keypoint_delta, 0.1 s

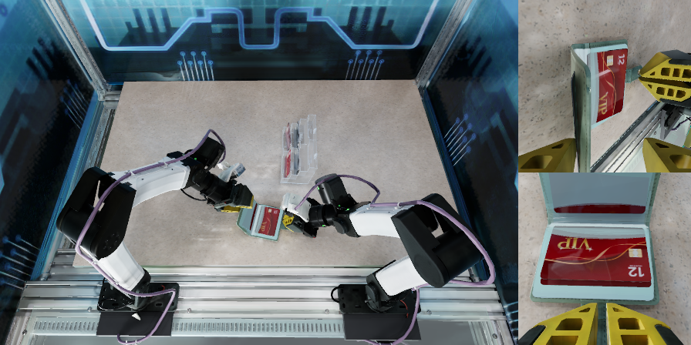R 72 903 376, -74 66 17, 21 -2 98, 4. L -50 854 396, 68 72 -16, 71 -69 -14, 44. Camera 933, -1 86 51, 100 1 0

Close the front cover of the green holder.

R506511490503504499507504508 L500500500497503501503497499
